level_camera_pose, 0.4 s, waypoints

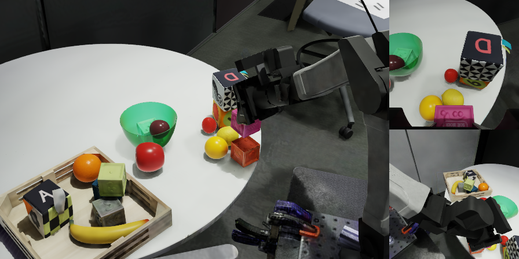R 130 692 932, -46 60 66, 82 0 58, 44. Camera 822, 0 62 79, 100 0 0
R533673483454560566582500558044

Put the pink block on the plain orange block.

R534682481455564562581501558030
